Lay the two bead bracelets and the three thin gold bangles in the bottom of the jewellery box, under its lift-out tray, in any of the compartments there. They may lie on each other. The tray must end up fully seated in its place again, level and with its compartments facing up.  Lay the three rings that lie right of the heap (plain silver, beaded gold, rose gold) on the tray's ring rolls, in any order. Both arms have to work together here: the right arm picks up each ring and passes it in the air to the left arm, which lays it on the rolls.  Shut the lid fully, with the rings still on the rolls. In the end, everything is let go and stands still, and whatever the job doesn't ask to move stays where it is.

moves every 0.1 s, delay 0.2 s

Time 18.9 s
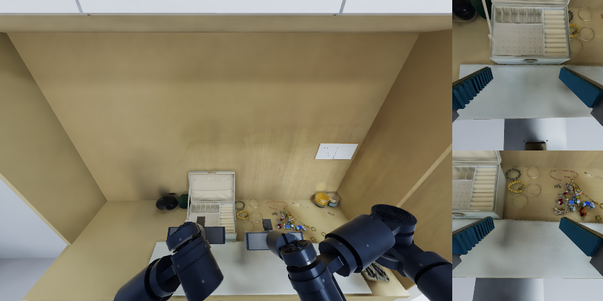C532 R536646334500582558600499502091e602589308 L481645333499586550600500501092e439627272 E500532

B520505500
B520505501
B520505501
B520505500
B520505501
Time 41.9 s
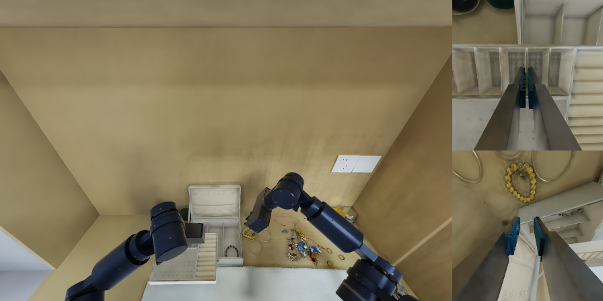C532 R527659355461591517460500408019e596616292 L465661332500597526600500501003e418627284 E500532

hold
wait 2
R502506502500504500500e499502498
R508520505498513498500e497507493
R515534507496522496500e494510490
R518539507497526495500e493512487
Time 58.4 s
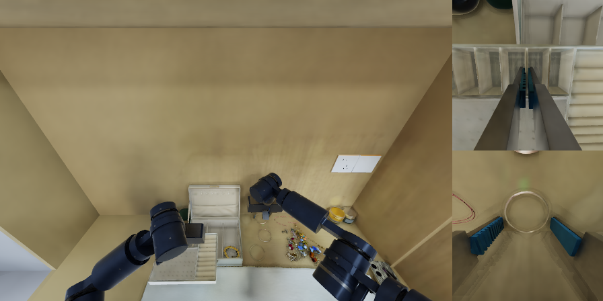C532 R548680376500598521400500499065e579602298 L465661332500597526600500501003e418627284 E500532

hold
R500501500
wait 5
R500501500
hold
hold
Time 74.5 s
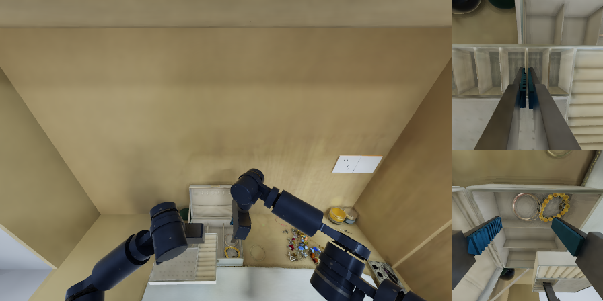C532 R510663345479598500501500400070e576601297 L465661332500597526600500501003e418627284 E500532

R514499499500500498500e507504501
R546495498500500493500e524512503
R570492498500500490500e536516504
R560494498500501491500e530513502
R527498499500501496500e512505500
R505500500
hold
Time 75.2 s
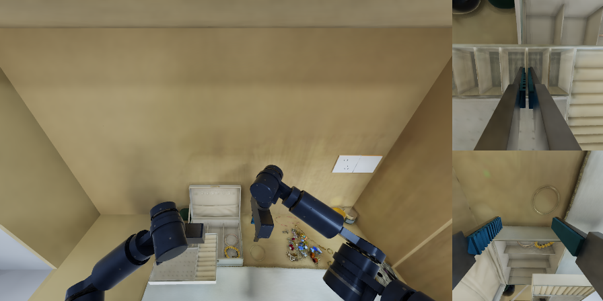C532 R534660344491600500501500400070e586606297 L465661332500597526600500501003e418627284 E500532

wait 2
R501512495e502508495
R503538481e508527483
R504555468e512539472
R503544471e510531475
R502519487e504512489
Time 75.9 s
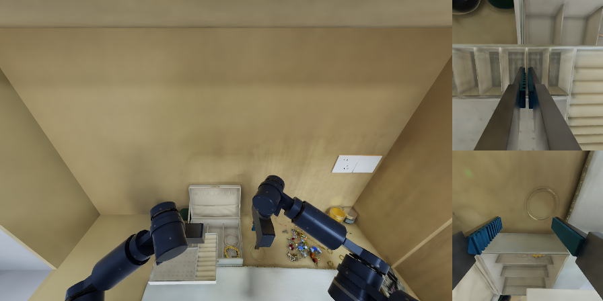C532 R534674337491600501501501400070e588613293 L465661332500597526600500501003e418627284 E500532

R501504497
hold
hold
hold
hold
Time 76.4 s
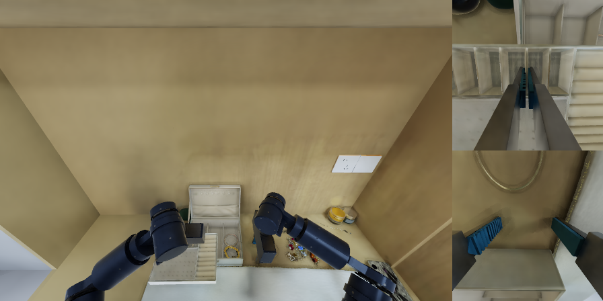C532 R534679333491600500501500400070e592620288 L465661332500597526600500501003e418627284 E500532

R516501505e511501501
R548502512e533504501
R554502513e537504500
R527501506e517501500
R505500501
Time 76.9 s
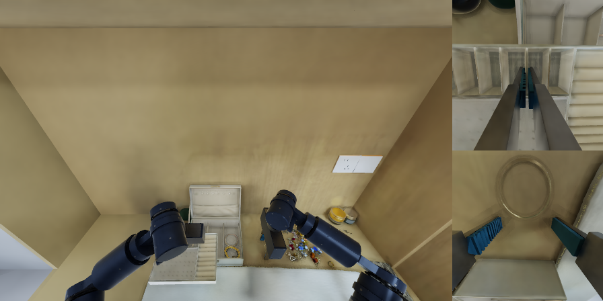C532 R550680337491600501500501400070e598620288 L465661332500597526600500501003e418627284 E500532

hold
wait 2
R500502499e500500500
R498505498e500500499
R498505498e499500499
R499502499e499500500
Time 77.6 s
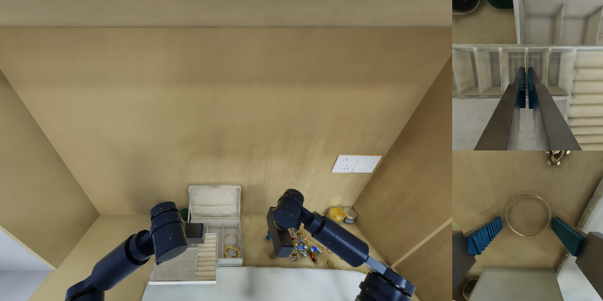C532 R550680337491600501501501400070e602621288 L465661332500597526600500501003e418627284 E500532

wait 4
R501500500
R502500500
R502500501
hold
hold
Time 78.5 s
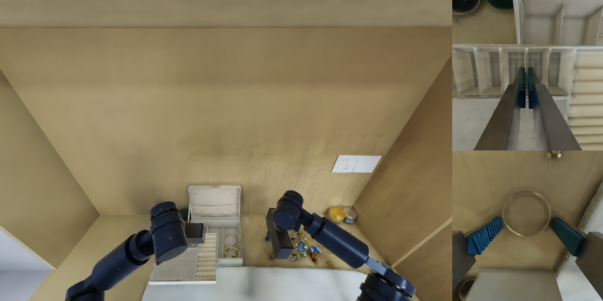C532 R550681337491600500501500400070e602621287 L465661332500597526600500501003e418627284 E500532

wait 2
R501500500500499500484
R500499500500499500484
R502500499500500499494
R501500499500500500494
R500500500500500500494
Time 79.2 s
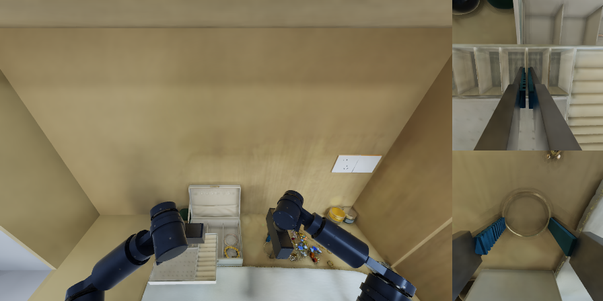C532 R550681337491600500501500400060e602621287 L465661332500597526600500501003e418627284 E500532

R500500499500500500504
hold
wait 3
R483483508500500501500e486488511
R450450518500500503500e461465528
R444443516e457460527
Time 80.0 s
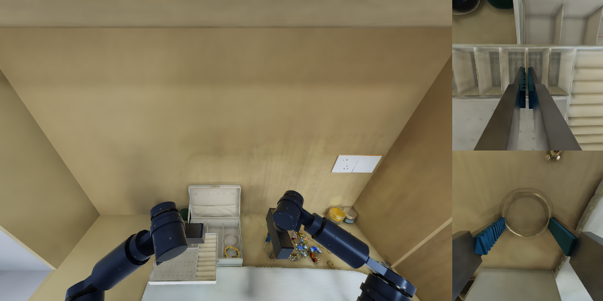C532 R549679337491600500501500400060e600619289 L465661332500597526600500501003e418627284 E500532

R471470506e478479512
R494494501
hold
hold
hold
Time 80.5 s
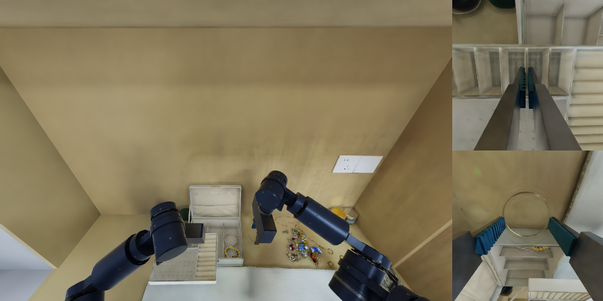C532 R534664342488599501502501400060e587608296 L465661332500597526600500501003e418627284 E500532

R493499501500500501500e496497501
R477498504499500503500e486491503
R460497506499500504500e474483504
R451495506500499505500e467478503
R450494505500499505500e467477501
R459495504501500504500e471480499
R474496502e482488498
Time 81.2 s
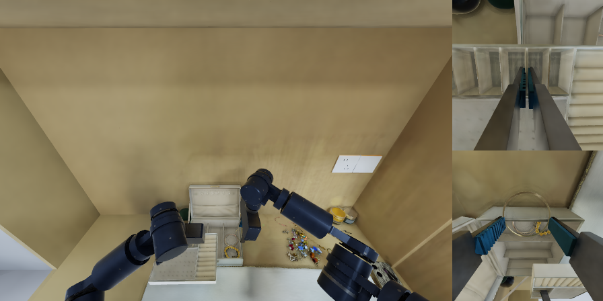C532 R514663344481598499501499400060e578602297 L465661332500597526600500501003e418627284 E500532

R490498500e493494499
hold
hold
hold
hold
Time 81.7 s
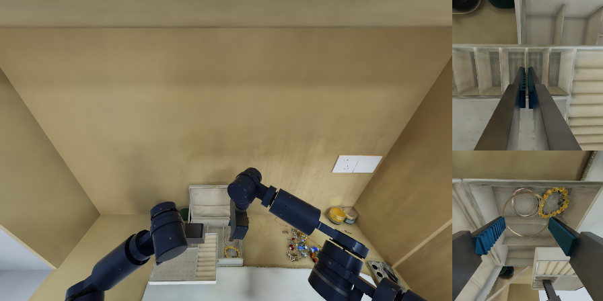C532 R508662344479598500501500400060e571598296 L465661332500597526600500501003e418627284 E500532

R500512501e498502498
R498533502e494507493
R499536501e493507492
R500518500e497504496
R500503499
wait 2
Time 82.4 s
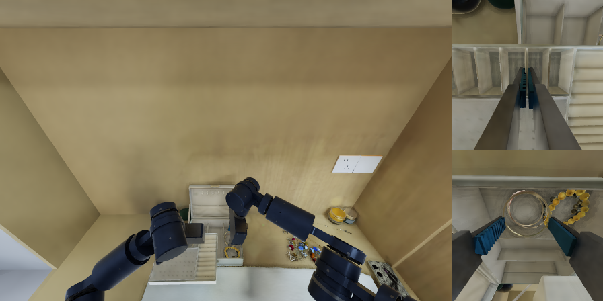C532 R507673345479598500502500400060e570600294 L465661332500597526600500501003e418627284 E500532

hold
hold
R501500500e500500500
R502500500e501503499
R503500500e501503498
Re500502499
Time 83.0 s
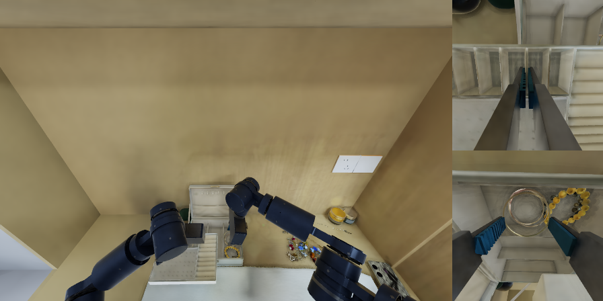C532 R507673345479598500502501400060e570600294 L465661332500597526600500501003e418627284 E500532

hold
hold
hold
hold
R500499500500500500514
R500499500500500500509
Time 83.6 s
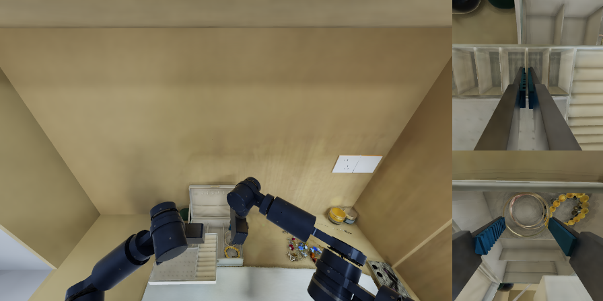C532 R508673346479598500501501400060e570601294 L465661332500597526600500501003e418627284 E500532

hold
hold
hold
hold
R501485500e503497504
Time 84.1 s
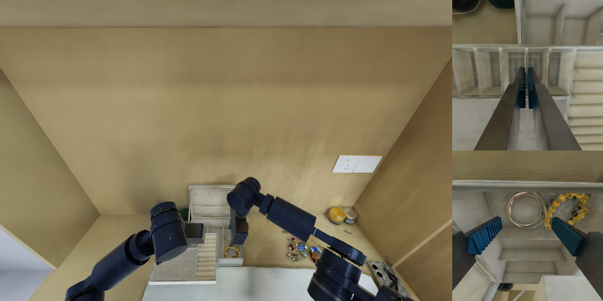C532 R508673346479598500501501400069e571600295 L465661332500597526600500501003e418627284 E500532

R504459500e509491510
R507455500e509489511
R505478501e505495505
R501496501
hold
hold
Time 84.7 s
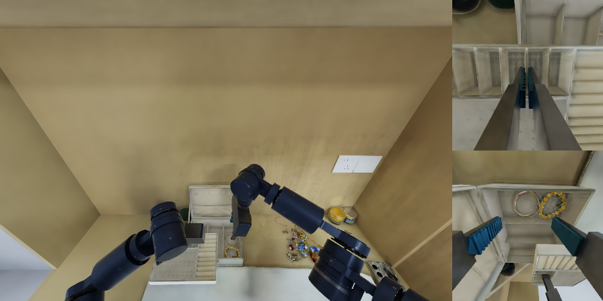C532 R510659345479598500502501400069e574599297 L465661332500597526600500501003e418627284 E500532

hold
R503500500499502500500e503502500
R512502500498506501500e509508500
R524505500496512501500e518516499
R537509500494517500500e525522497
R550510500494522500500e532528494
R563510500494528500500e540533489
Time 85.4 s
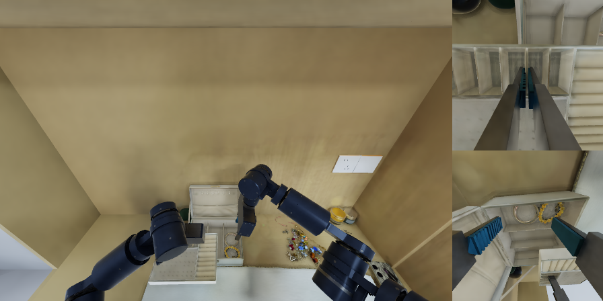C532 R519661345478598498485495401069e581605296 L465661332500597526600500501003e418627284 E500532

R575512498494532499500e543534485
R586512495495535497500e545533479
R596511491496537496500e546531475
R600508485497538495500e546528471
R599505479498538493500e543523469
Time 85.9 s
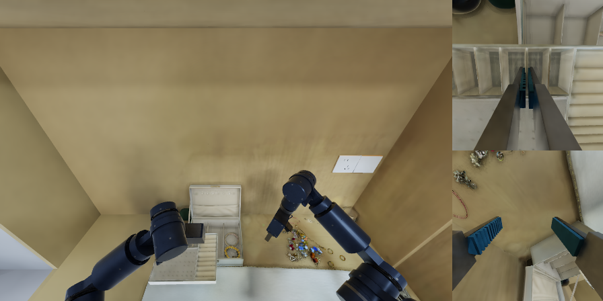C532 R561666344480598502429487431069e602621287 L465661332500597526600500501003e418627284 E500532

R594501474499536493500e539518469
R585498472499532493500e535513470
R571496473500527494500e529509475
R551495479501520495500e521506480
R530497487501511497500e512503488
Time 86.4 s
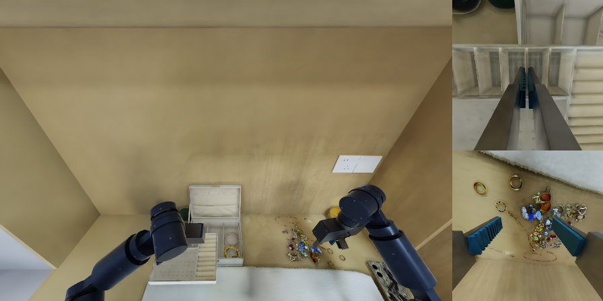C532 R609666331496600509401497489069e621631273 L465661332500597526600500501003e418627284 E500532

R511499495500504499500e504501496
R502500499
hold
hold
hold
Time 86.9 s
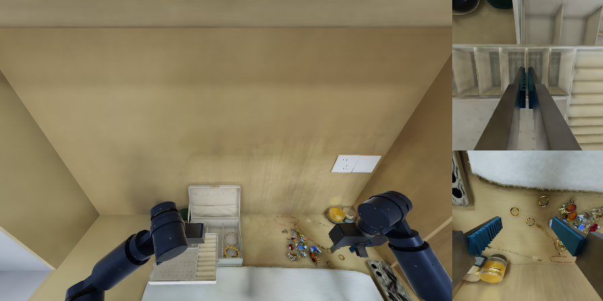C532 R616666327499600509400499499069e626632269 L465661332500597526600500501003e420626284 E500532

L508500501e505497502
L527499503498500498497e517490506
L547498504496500497497e529481510
L556496502495500497497e534475512
L551494499496501497497e531476509
L534495498497501497497e520484505
L514497499e508493502
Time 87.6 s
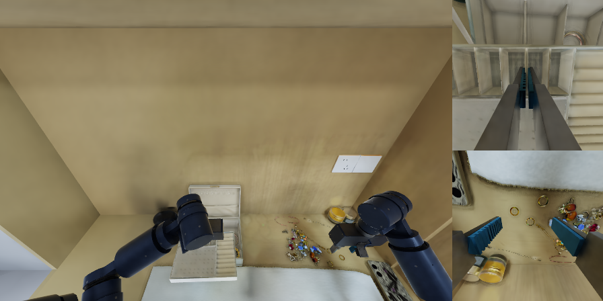C532 R616666327499600509400499499069e626632268 L487660333504598519600496501003e430619288 E500532

L502499500
hold
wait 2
L501500506e501496503
L501503519500500501497e501489509
L501504533e500480515
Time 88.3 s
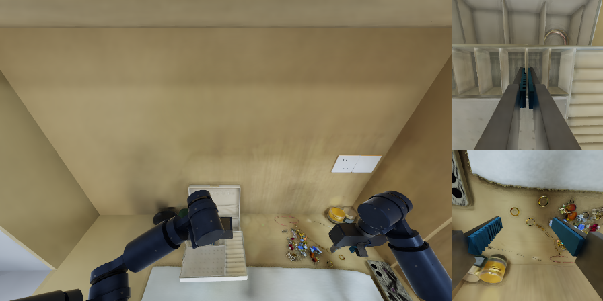C532 R616666327499600509400499499069e626632269 L490660334505598518600495501003e434614290 E500532

L500503540e500476518
L499501538e500477516
L499499525e500484510
L500498510e499494504
hold
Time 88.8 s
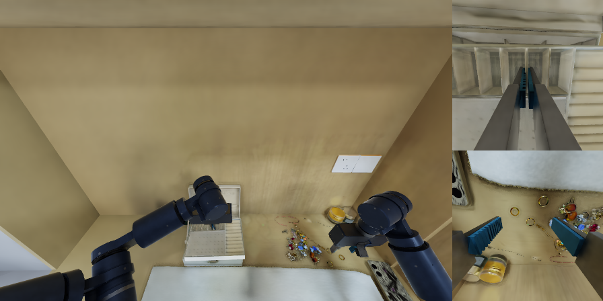C532 R616666327499600509400499499069e626632268 L490662351504598518600496501003e434606296 E500532

hold
hold
hold
R500499500500500500460 L499503501500500499497
R500499499500500500460 L498505503499501498497
R500500500500500500477 L496506505
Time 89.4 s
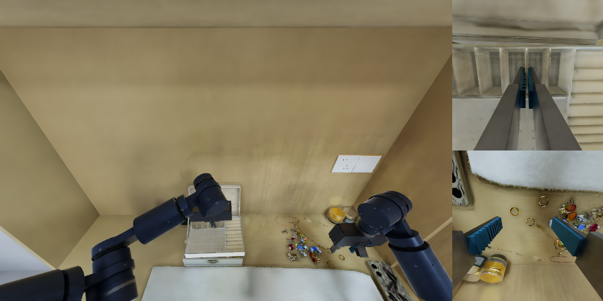C532 R616666327499600509400499499051e626632268 L490662352505598518600495501003e434604297 E500532

R500500500500500500494 L495506505
Re511496499 L496504503
Re514495499 L497501503
L496500504
L496502503e494496505
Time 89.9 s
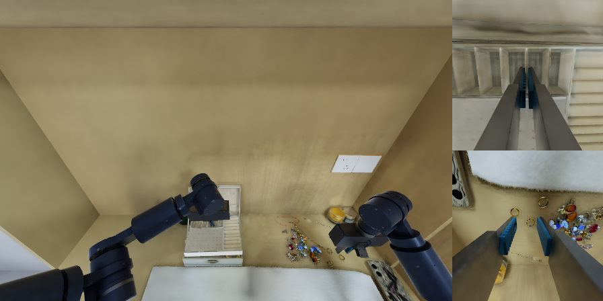C532 R617666327500600509400500499028e628631268 L489664354507598517600493500003e432605298 E500532

L498503501e495497504
L499503501500500501497
Re513494499 L499503501500500502497
Re514494499 L500503500501501503497
L500503500501501504497
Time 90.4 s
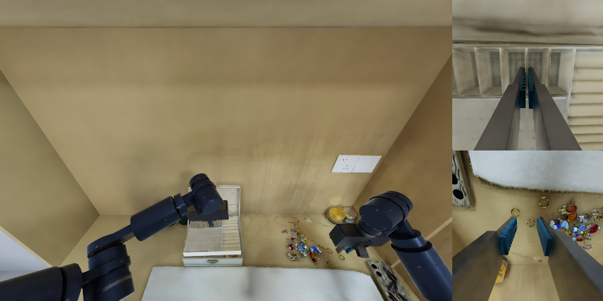C532 R616666327499600509400499499028e630631268 L488666354506598516600494500003e431604298 E500532

L500503500502500503497
L501502500503500502497
Re512494499 L500503500504500501497
Re513494499 L499503500505500500497
L499503500503500501497
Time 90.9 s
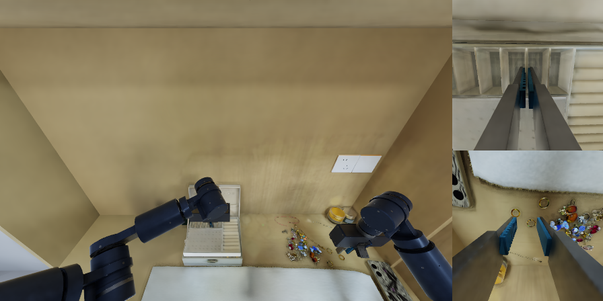C532 R616666327500600508400500499028e632630268 L488667354501598521600499499003e433604298 E500532

L500504500
L500503500501500500497e503507494
L500502500e502509493
Re511494499 L500503499
Re512493499 L500502499501500500497
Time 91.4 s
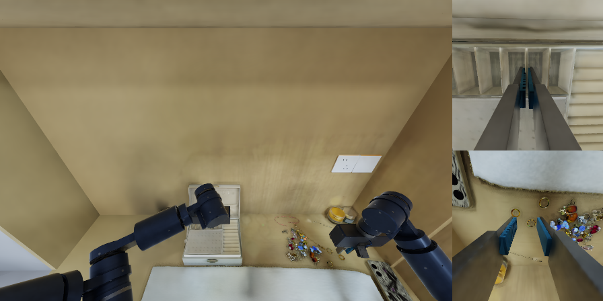C532 R617666327500600508400500499028e635628268 L487669355500597525600500499003e432608296 E500532

L500501500
L500502500
L500502500
L500502500
Re510494500 L500503500
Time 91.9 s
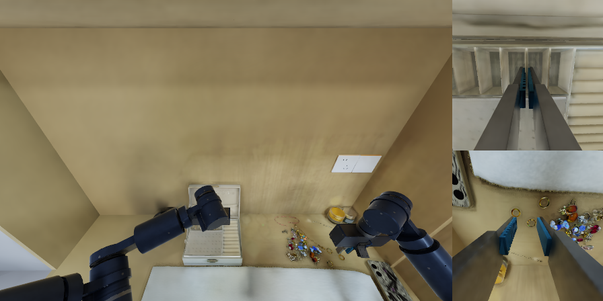C532 R617666327500600508400500499028e638627268 L487670354501597526600500499003e432609295 E500532

Re510494500 L500503500
L500502500
L500502500e503504495
Le503504495
hold
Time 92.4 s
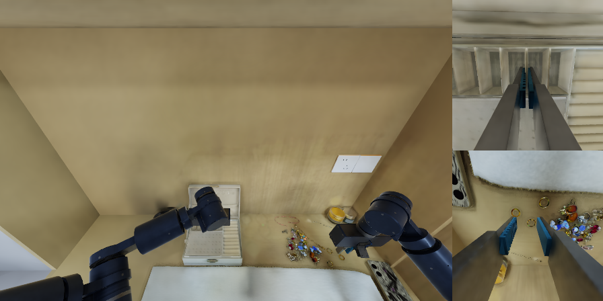C532 R617666327500600509400500499028e639626268 L487671355501597526600500499003e432609294 E500532

hold
hold
hold
hold
L500500499500500500514
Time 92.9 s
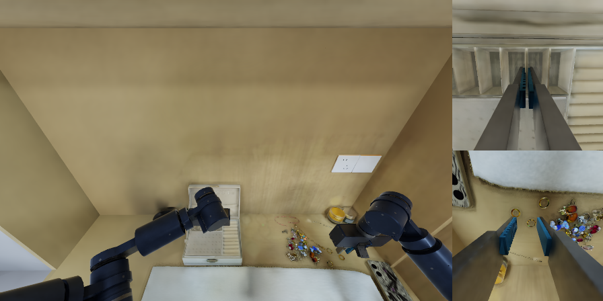C532 R617666327500600508400500499028e640626268 L487671355501597526600500499003e433610293 E500532

L500501500500500500512
hold
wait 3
L500483497e500497502
L500453492e502491506
L499449491e503489506
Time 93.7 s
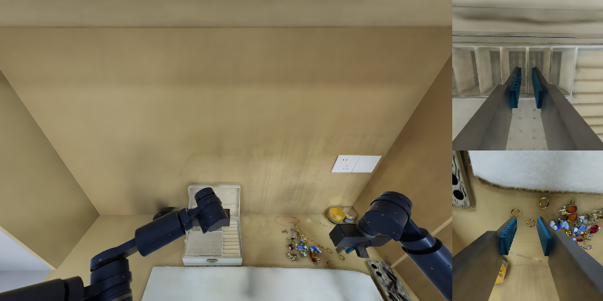C532 R617666327500600508400500499028e640626268 L487669354500597526600501499015e433610294 E500532

L499476495e501495503
L499496499
hold
hold
hold
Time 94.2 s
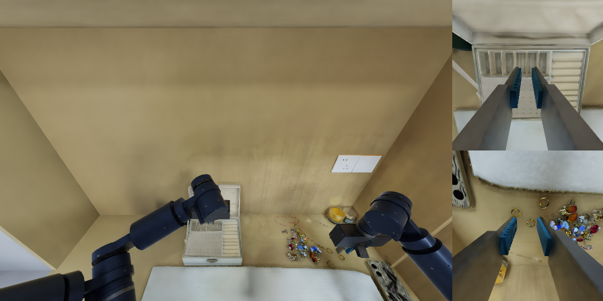C532 R617666327500600508400500499028e640626268 L487656352500596526600500499015e434607295 E500532

Re500500500
R500500501500504500500e499500501
R500501502500508500500e497501501
R500502503500511501500e496501502
R500502504500515501500e495501503
R501502505499518501500e493501504
R501502505499520501500e492501505
R500502505500522500500e492502504
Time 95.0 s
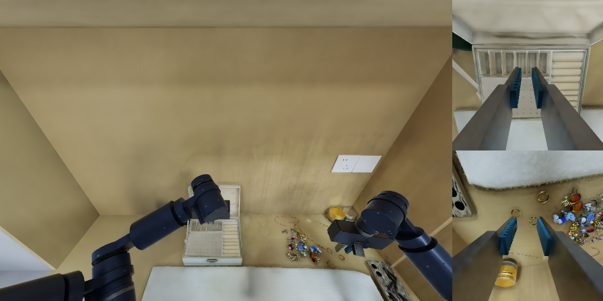C532 R617667329500600508403498525028e638626269 L487656352500596526600500499015e434607295 E500532

R500503505500524500500e491502504
R500504505499525501500e490502505
R499504505499526501500e490502505
R499504505500527500500e490502505
R499504504500527500500e489502505
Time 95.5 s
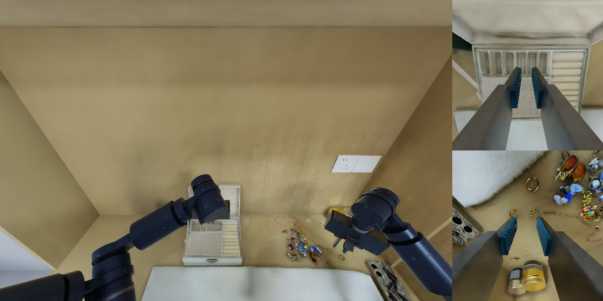C532 R617669332503600506426498567028e633627271 L487656352500596526600500499015e434607295 E500532

R499504504499527500500e489501505
R499504503499527500500e489501506
R498503503500526500500e490501504
R498503502500525500500e490501504
R498503502499523499500e490501504
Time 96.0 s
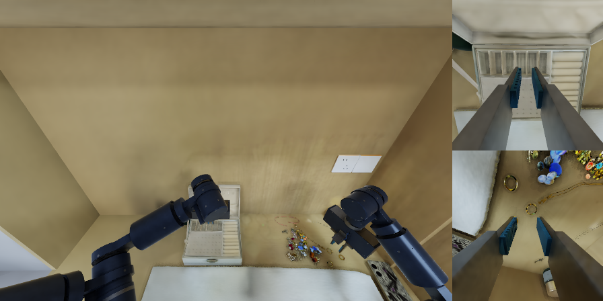C532 R617671334505600503471499596028e627628274 L487656352500596526600500499015e434607295 E500532

R498503501499521499500e491500505
R498503501500519499500e492501503
R498503501500517499500e492501503
R498502501500515499500e494500503
R498502500500512499500e495500502
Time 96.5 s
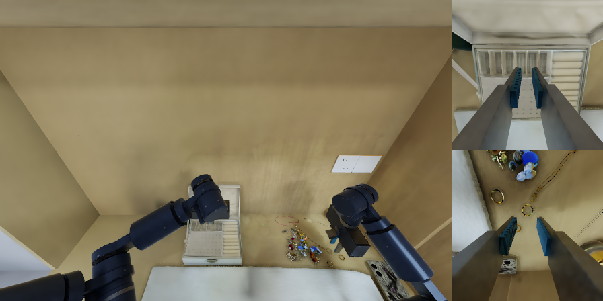C532 R616673334508600500511499599028e623628276 L487656352500596526600500499015e434607295 E500532

R499501500500508500500e496500502
R500500500500504500500e498499501
Re499499501
hold
hold
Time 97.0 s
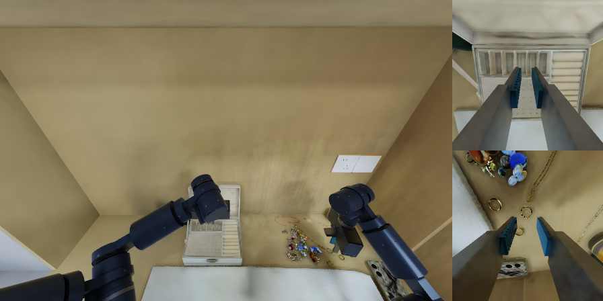C532 R615673334508600499525499597028e621629276 L487656352500596526600500499015e434607295 E500532

hold
hold
R499507500e499501498
R498518500e499504494
R498520499e499505493
R499510499e499502497
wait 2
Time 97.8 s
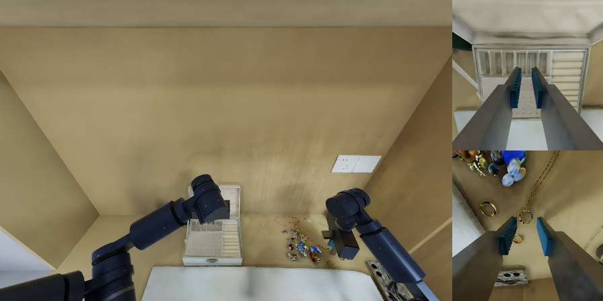C532 R615679334508600498525499597028e620630275 L487656352500596526600500499015e434607295 E500532

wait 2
R500501500e499500500
R500505500e499501499
R500506500e499501499
R500503500e499500500
hold
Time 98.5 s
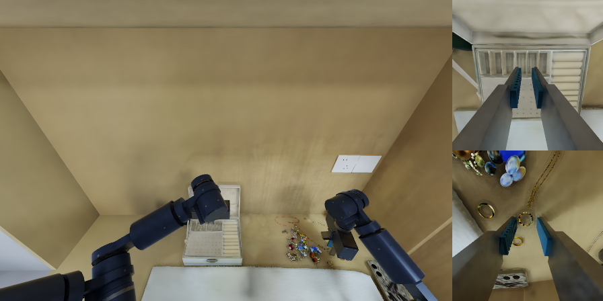C532 R615680335508600499525499597028e620630274 L487656352500596526600500499015e434607295 E500532

hold
hold
hold
R500501499
R500501499
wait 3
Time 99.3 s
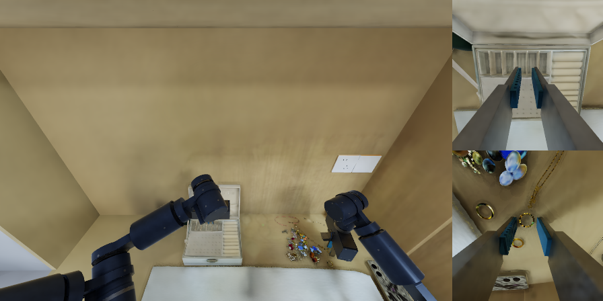C532 R615681334508600498525499597028e620631274 L487656352500596526600500499015e434607295 E500532

hold
R500500500500500500484 L500500500500500500516
R500500500500500500484 L500500500500500500516
R500500500500500500493
R500500500500500500493
R500500500500500500493
hold
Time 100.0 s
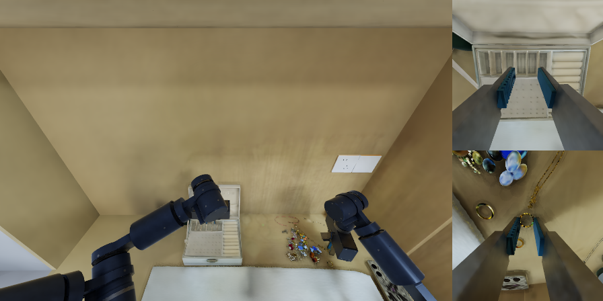C532 R615681334508600499525499597019e620630274 L487656352500596526600500499031e434607295 E500532

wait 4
R500490500e500497505
R500471500e499492512
R500469500e499491513
R500485501e499495507
R500497500
hold
hold
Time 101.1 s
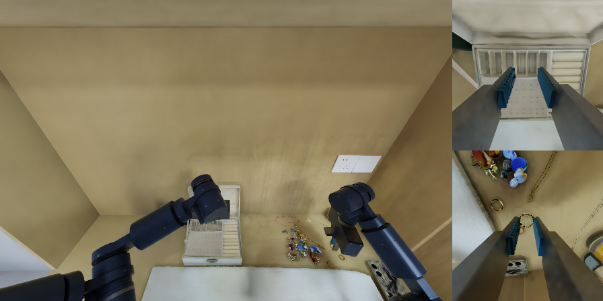C532 R615672334508600499525499597019e620629277 L487656352500596526600500499031e434607295 E500532

hold
L504502498499500498500e499502499
L514507490495498492500e498505497
L528513479490496485500e497508495
L541514471486495479500e497511493
L551509464481492474500e497514490
L558499461477489470500e497516488
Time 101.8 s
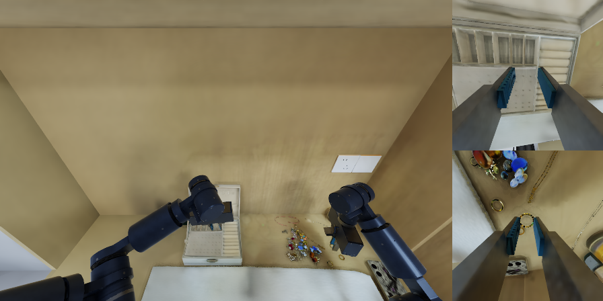C532 R615672334508600499525499597019e620629277 L498660344520597513598479506031e433611293 E500532

L561485463475487467500e496517487
L559471468473484466500e495519485
L552458477471483466500e495518484
L542449488470482466500e495518483
L531444500471482468500e496517482
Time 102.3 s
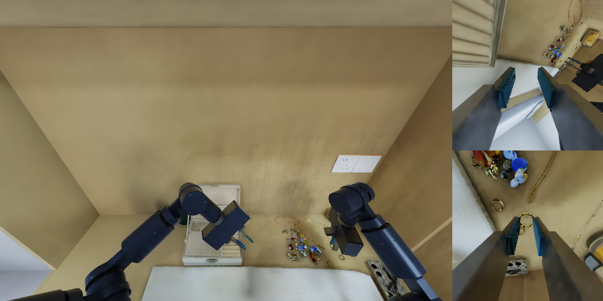C532 R615672334508600499525499597019e620629277 L530649326574565485563440550031e431619286 E500532

L518445509473484472500e497514484
L507450516475485476500e497512486
L499460519479488480500e497510488
L496471517485491485500e498507490
L497484510491494492500e499504494
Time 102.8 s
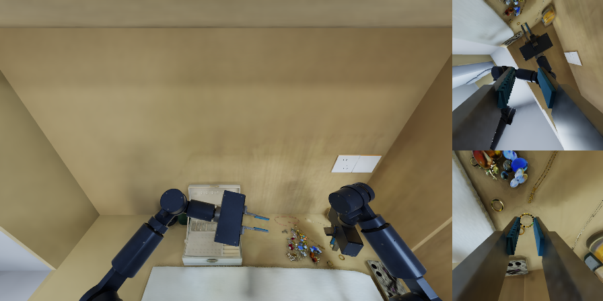C532 R615672334508600499525499597019e620629277 L539621331599512492513456589031e429626279 E500532

L499495503497498497500e499502498
hold
hold
hold
hold
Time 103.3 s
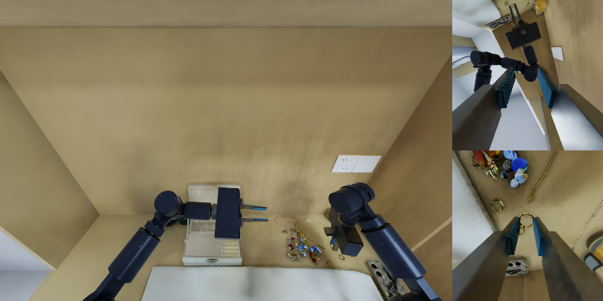C532 R615672334508600499525499597019e620629277 L538617333600504496505463593031e429628276 E500532

R498499501500499501490e499499501
R492499502500496503490e498500501
R485498503501492505504e496501500
R478496504503488507500e494502499
R471494505504484509490e492503498
R465492506506480511490e491503498
R461489506507478513504e490504497
